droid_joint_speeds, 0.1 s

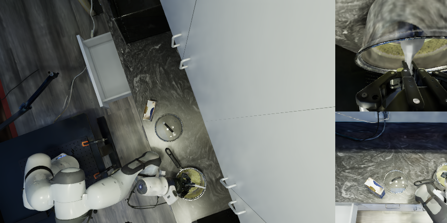R joints -25 34 4 -118 24 204 -20, 671 -335 100, 65 -40 -65, 52 85 -2, 11. Camera 662 19 1404, 2 6 -100, 93 -36 0

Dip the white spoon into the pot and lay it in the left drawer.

[0.02, -0.02, -0.01, 0.00, 0.03, -0.02, -0.01, 1.00]
